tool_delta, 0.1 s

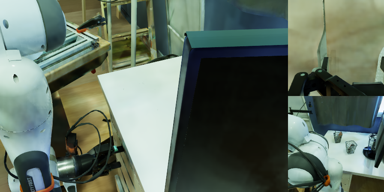R -75 709 450, 90 21 38, 20 -98 8, 88. Camera 501, 0 68 73, 100 0 0

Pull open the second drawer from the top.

R498496507503500500500
